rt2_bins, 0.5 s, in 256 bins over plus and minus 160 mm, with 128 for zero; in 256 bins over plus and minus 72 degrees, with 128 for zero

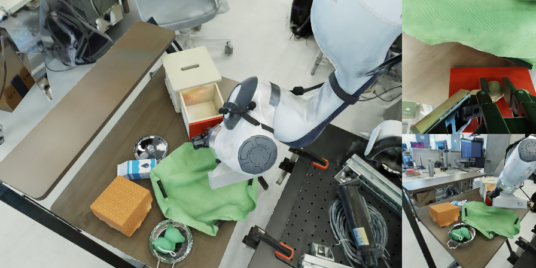R 577 -26 46, 50 -41 -76, 65 76 1, 24. Camera 359 363 730, 30 -46 -84, -84 -54 0

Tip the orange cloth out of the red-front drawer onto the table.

0 133 123 128 129 128 129 255
